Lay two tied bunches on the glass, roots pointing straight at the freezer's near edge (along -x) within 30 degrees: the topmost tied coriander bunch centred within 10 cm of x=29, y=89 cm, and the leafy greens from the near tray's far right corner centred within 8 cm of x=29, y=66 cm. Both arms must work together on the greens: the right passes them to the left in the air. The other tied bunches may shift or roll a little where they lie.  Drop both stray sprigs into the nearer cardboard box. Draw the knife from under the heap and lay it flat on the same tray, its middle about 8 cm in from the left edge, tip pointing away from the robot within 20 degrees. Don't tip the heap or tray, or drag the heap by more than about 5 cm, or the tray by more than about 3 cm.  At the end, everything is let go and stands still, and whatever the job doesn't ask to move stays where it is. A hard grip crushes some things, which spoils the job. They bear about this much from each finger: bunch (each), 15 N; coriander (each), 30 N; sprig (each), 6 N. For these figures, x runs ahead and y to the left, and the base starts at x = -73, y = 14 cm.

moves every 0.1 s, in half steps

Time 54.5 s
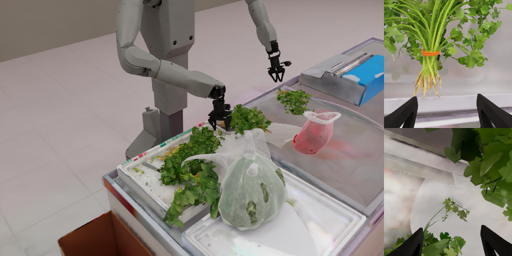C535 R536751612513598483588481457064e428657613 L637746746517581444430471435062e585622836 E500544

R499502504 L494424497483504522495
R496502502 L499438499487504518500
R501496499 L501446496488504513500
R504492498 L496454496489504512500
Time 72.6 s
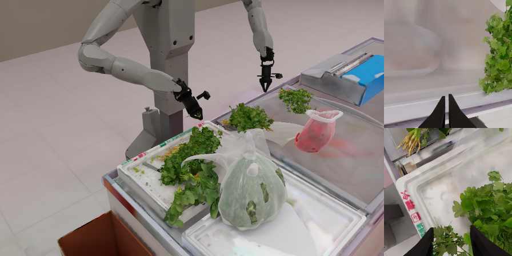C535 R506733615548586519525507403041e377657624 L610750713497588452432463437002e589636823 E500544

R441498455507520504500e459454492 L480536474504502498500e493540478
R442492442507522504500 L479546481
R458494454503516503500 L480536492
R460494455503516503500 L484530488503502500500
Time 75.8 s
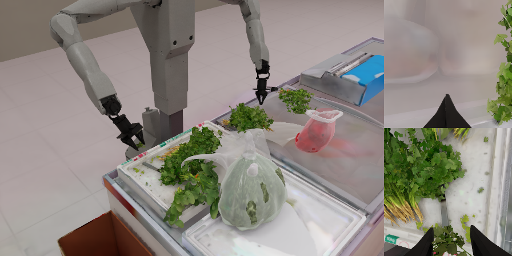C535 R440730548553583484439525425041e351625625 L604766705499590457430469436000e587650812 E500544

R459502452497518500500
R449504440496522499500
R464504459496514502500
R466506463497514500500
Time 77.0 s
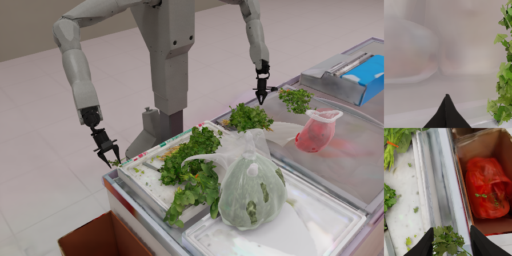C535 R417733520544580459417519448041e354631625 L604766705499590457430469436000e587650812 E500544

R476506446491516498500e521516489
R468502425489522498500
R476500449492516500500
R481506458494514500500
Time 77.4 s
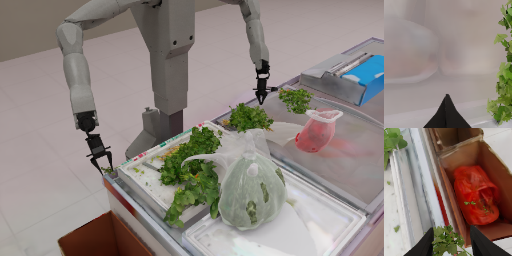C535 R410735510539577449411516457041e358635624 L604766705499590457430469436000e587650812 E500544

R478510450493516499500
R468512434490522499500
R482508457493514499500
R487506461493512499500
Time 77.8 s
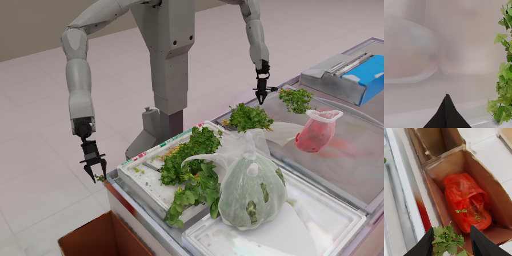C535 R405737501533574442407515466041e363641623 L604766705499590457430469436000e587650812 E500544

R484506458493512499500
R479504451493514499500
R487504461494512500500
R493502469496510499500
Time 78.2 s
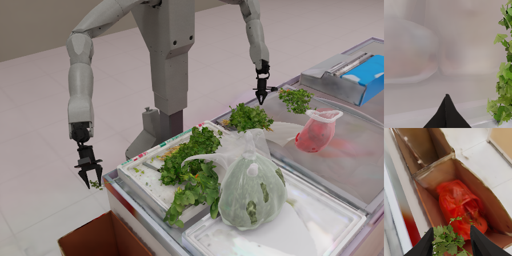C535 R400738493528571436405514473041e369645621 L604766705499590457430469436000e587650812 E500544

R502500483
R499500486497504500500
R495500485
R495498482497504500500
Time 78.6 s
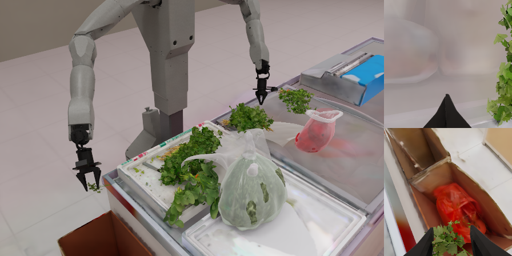C535 R398739490526570434404514476041e372648621 L604766705499590457430469436000e587650812 E500544

R499500483
R499500486497504500500
R499500486
R499500489499504501500
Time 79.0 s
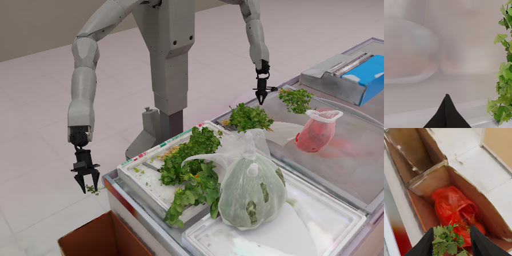C535 R397739488525569432403513479041e375649620 L604766705499590457430469436000e587650812 E500544

R502498491499502501515
R506498497500500500515
R506498500500500500509
R503498500
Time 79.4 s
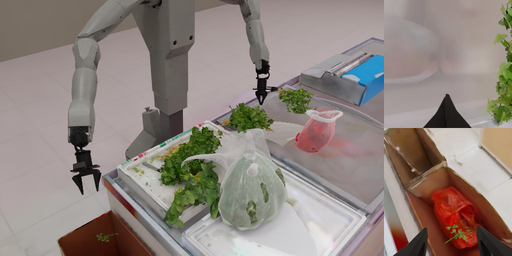C535 R397739487524569432403513479055e376650620 L604766705499590457430469436000e587650812 E500544

hold
hold
hold
hold
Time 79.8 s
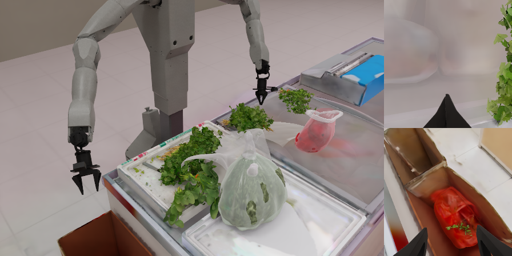C535 R397739487524569432403513479055e376650620 L604766705499590457430469436000e587650812 E500544

hold
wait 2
R519496509504498496500
R538496518508496491500
R558494528512494484500
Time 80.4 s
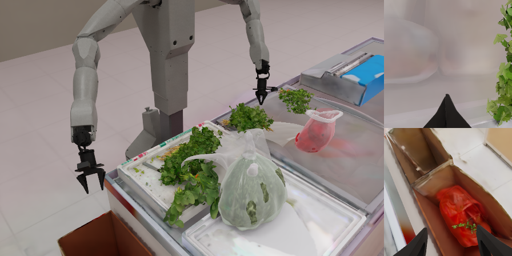C535 R404739489528570434404518478055e375649620 L604766705499590457430469436000e587650812 E500544

R560496535515492481500
R548496533513494485500
R548496533513494485500
R557494535513494482500
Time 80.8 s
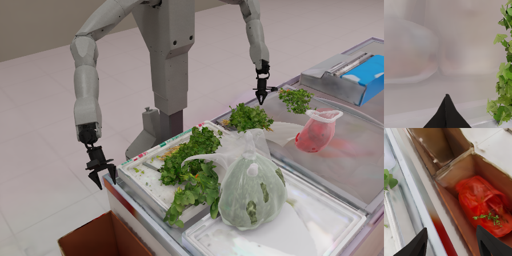C535 R415738495539572442408532477055e373648620 L604766705499590457430469436000e587650812 E500544

R563494538515492481500
R564496539516492482500 L500504500
R563496538516494482500 L499508499
R563494535515494481500 L499514499
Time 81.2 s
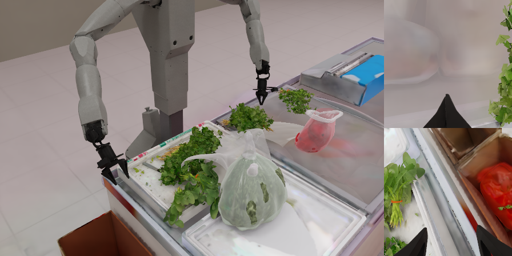C535 R428737501551571452414545476055e373648620 L605767705499590457430469436000e587651811 E500544

R563496538516492479495 L496516499
R564498539516492479495 L494516497
R567498539515494481500 L496514499
R573502539515492481500 L497510497
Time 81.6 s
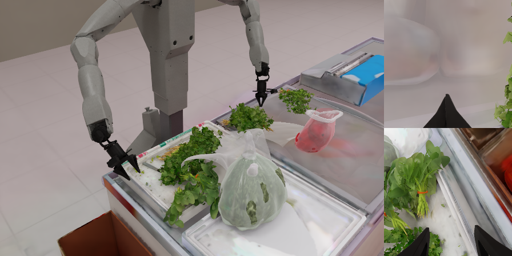C535 R441735508562568461422558478050e374650620 L604770705499590457430469436000e587652810 E500544

R574506537515492481500 L497508497
R567508531515494484500 L497506497
R569514519511496485500e541516491 L497508497
R568518508508496488500e555520487 L497510497
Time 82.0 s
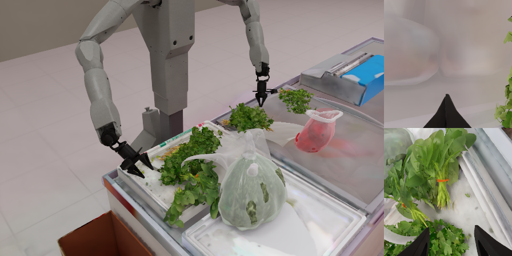C535 R453739513570564470429568480050e380654620 L604770705498590456430467436000e587652810 E500544

R557516500505498491500 L497510497
R551522498504498493500 L497512500
R538528494 L497512500
R526526489 L499514501
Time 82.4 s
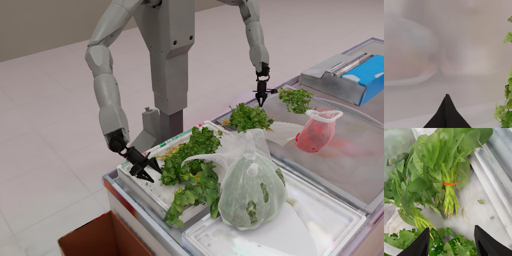C535 R462743512573562471432571481050e391658618 L604770705498590456431467436000e586652811 E500544

R525522496 L499514501
R520514499 L497514500
R515510498 L499516501
R513510498 L499516501
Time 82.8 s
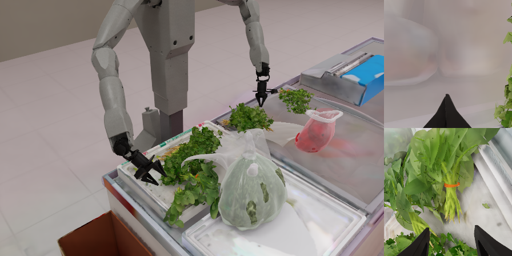C535 R466746511573562472432571481050e397660618 L604770705497590456431466436000e586652811 E500544

R510510495 L497516503
R513510498 L497518503
R514510499 L499518501
R513510498 L499518501
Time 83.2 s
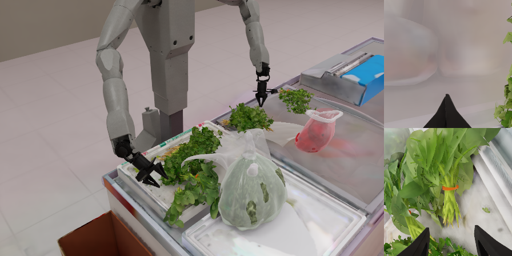C535 R468748510573562472432571481050e402662617 L604770705497589455431466436000e586652811 E500544

R508506500 L499518501
R506502500 L499518501
L497518503
L497518503
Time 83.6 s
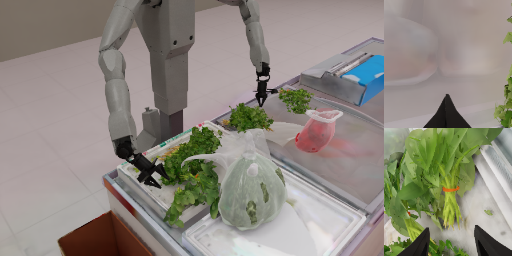C535 R469749510573562472433571481050e405662617 L604770705497590456431466436000e586653810 E500544

L497518503
L497518500
L497518497
L497518497
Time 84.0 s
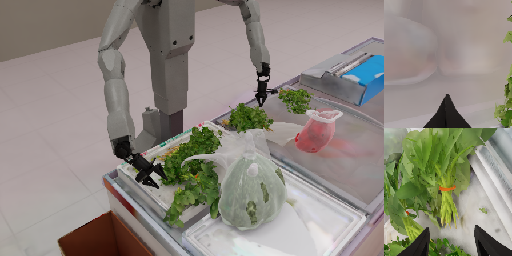C535 R467749510573562471432571482050e404662618 L604770704496590456430466437000e587652810 E500544

L498518496
L498518496
L498518496 B500500505
L500518497 B500500506
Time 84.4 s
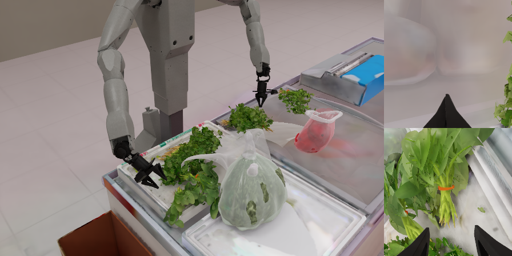C535 R466749510573562471432571482050e403662618 L603770704496590456430466437000e587652810 E500544

L500518497 B500500506
L501518496 B500500506
L498518493 B500500505
L497518495
L493518493
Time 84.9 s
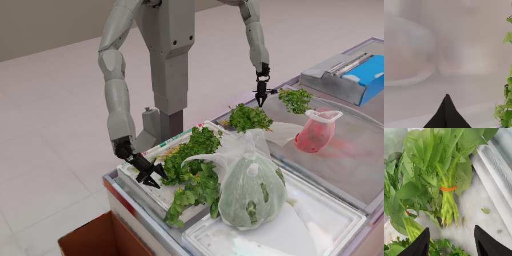C535 R468749510573562472432571481050e404662617 L603770704496589455431466437000e587653810 E500544

L490516493
L487516494
L486516492
L483516489
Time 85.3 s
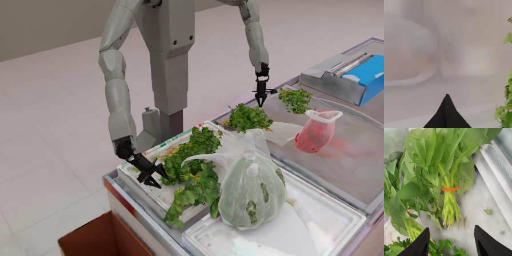C535 R469749510573562472433571481050e405662617 L604770704498590456431467436000e586653810 E500544

L480514487
L478514485
L477512484
L477506484
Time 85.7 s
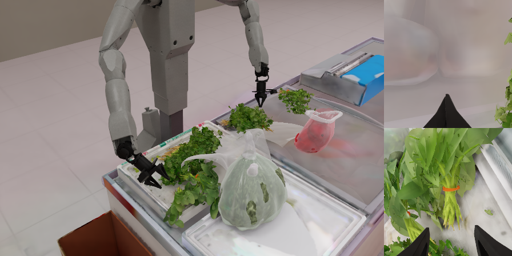C535 R469749510573562472433571481050e405662617 L603770704500590457430469435000e586653810 E500544

L477502487
L477496487
L478490485
L481478488
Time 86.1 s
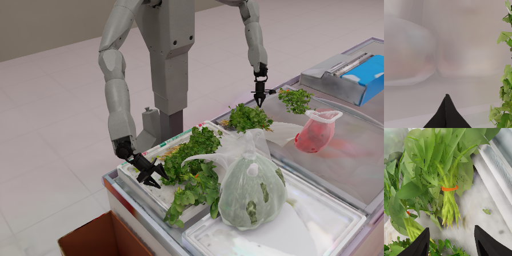C535 R468749510573562472432571481050e405662617 L601770702500590457430469436000e586653810 E500544

L490466493
L497458497
L506454503
L510466501
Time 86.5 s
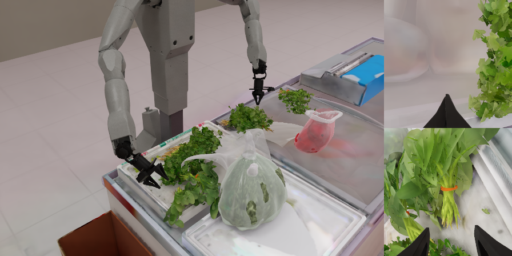C535 R468749510573562472432571481050e404662617 L598764701499590457430468436000e587651811 E500544

L507484501
L501496501
hold
hold
L501508501501500501500
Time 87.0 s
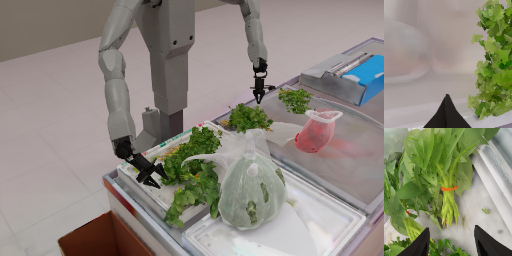C535 R468749510573562472432571481050e404662617 L599762701499590457430469436000e587650812 E500544

L503518503
L504526504
L499528499
L497528497
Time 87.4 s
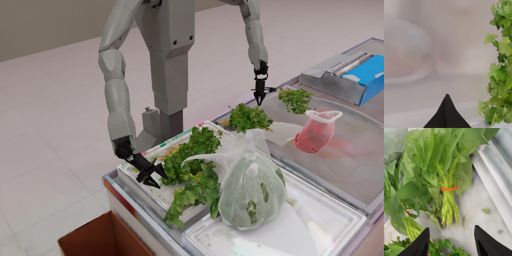C535 R468749510573562472432571481050e404662617 L601767702499590457430469435000e587652810 E500544

L499530501501502501500
L497522500
L500512497
L497508497
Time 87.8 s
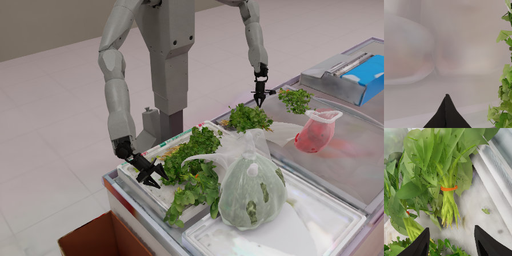C535 R468749510573562472432571481050e404662617 L601770702498591458430468436000e586654809 E500544

L496510496
L494514495
L493518493
L493520493
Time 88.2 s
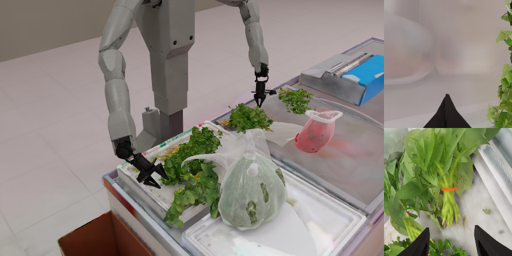C535 R468749510573562472432571481050e405662617 L601770702496590457431467436000e586654809 E500544

L490522493
L488522492
L487524491
L484524491
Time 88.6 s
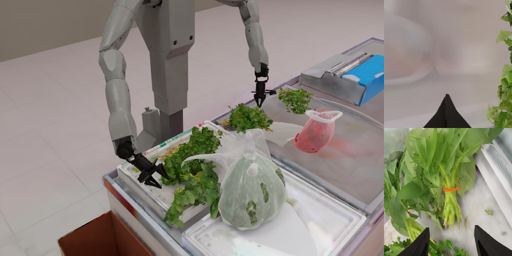C535 R469749510573562472433571481050e405662617 L601770702496590457431467436000e586654809 E500544

L484522491
L483522489
L481522488
L481522488
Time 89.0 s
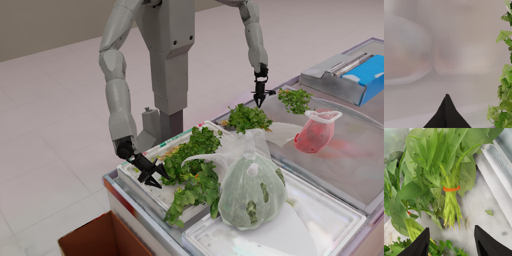C535 R469749510573562472433571481050e405662617 L600770701496590457431467436000e586654809 E500544

L481522488
L482522487
L482522487
L485522489
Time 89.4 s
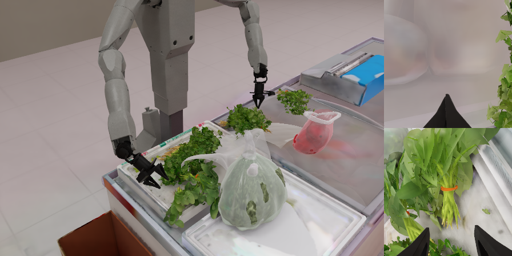C535 R468749510573562472432571481050e404662617 L598770699496590458430467437000e586655807 E500544

L490522491
L493522493
L491524492
L492524490
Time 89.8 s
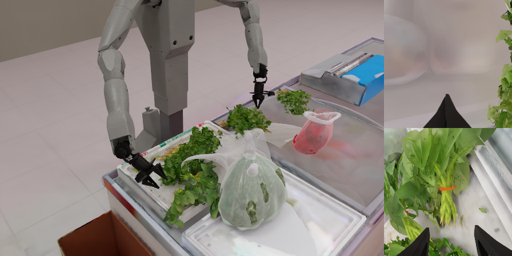C535 R466749510573562471432571482050e404662618 L598770699496591458430468437000e587655807 E500544

L491524489
L491524486 B500500505
L491524486 B500500506
L491524486 B500500505
L491522486 B500500505
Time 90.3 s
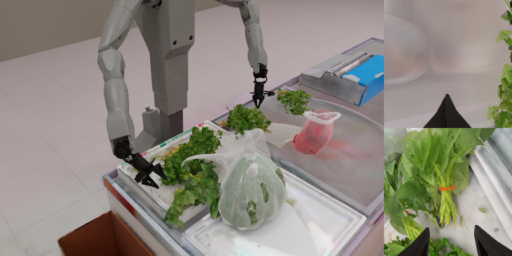C535 R467749510573562471432571482050e404662618 L598770699496591458430467437000e587655807 E500544

L489524488
L491524489
L491522492
L491522495
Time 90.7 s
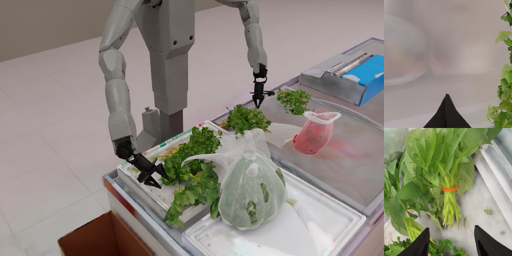C535 R469749510573562472433571481050e405662617 L598770699496590457431466436000e586655808 E500544

L491522498
L494522500
L494524503 B500500494
L495522506 B500500492
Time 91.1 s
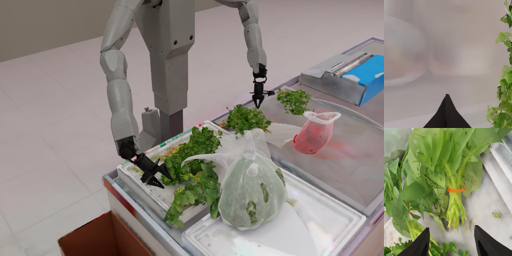C535 R472749510574562473433571480050e406662616 L598770699497590456432466436000e585656808 E500544

L496522510 B500500490
L498522511 B500500492
L496522507 B500500494
L500500500500500500500 B500500500
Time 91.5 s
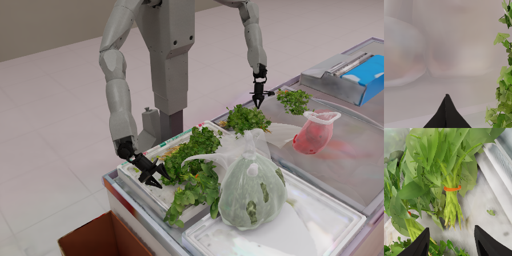C535 R470749510574562472433571481050e405662617 L598770698496590456431466436000e586655808 E500544

L500500500500500500500
L507504510
L507504507
L506504508
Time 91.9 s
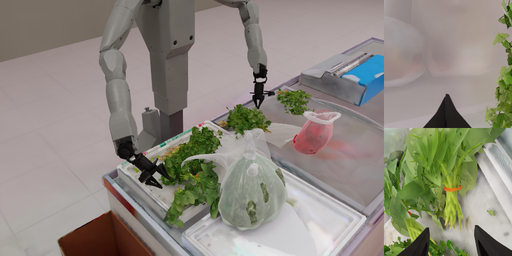C535 R470749510574562472433571481050e405662617 L598770698496589456431465437000e586655808 E500544

L505504507
L505502507
L505488507501500499506
L503474506500500500506
L506452508492500503515
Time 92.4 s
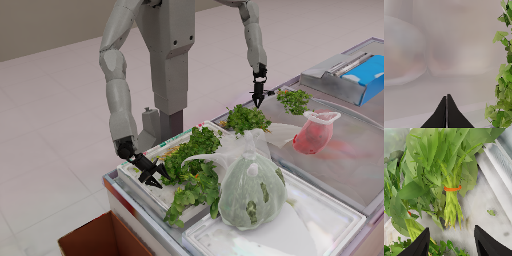C535 R470749510574562472433571481050e405662617 L598769699496590456431465437004e586654809 E500544

L512434511482500505514
L518422516476500508526
L522416520476500508519
L516420523476500508526
